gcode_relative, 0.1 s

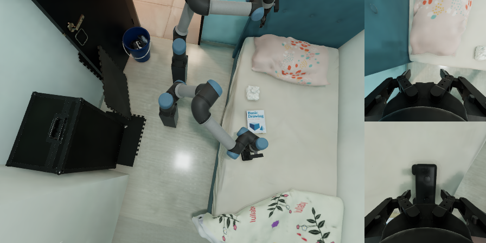R 708 -474 534, 5 -5 -100, -94 -33 -3, 85. L 610 511 782, 17 4 -98, 9 -100 -3, 85. Camera 221 -673 1881, -5 23 -97, 98 21 0

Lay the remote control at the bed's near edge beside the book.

T1 G91 G1 X0.0 Y0.0 Z0.0 A0.0 B0.0 C0.0 S85.0
T2 G91 G1 X0.0 Y0.0 Z0.0 A0.0 B0.0 C0.0 S84.9
